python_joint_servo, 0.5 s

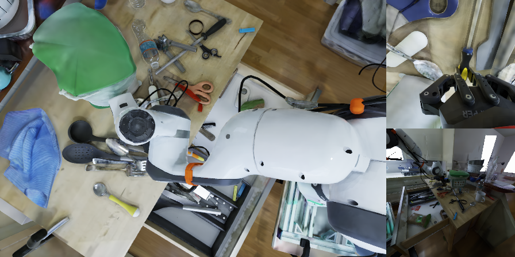R joints -8 32 7 -103 -14 156 15, 747 -18 19, 37 -5 -93, 11 99 -1, 24. Camera 497 25 754, 3 -12 -99, -97 -26 0
arm.servo_j([-0.137, 0.555, 0.121, -1.794, -0.248, 2.718, 0.264])
arm.gripper.move(0.024)

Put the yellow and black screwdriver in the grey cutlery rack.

arm.servo_j([-0.163, 0.440, 0.160, -1.767, -0.208, 2.575, 0.226])
arm.gripper.move(0.000)
